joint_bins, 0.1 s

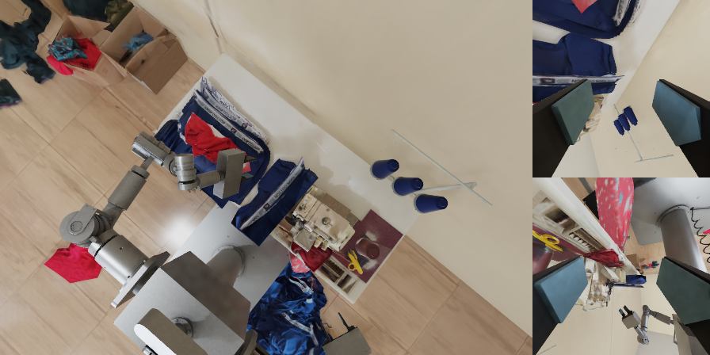R joints 50 -27 97 111 108 -44 -81, 192 -456 130, 30 67 -67, -92 40 -1, 70. L joints 15 78 122 104 -48 -115 16, 448 165 288, 59 -27 -76, 79 40 47, 59. Camera 369 26 1308, 9 7 -99, 63 -78 0

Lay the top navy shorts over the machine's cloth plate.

done
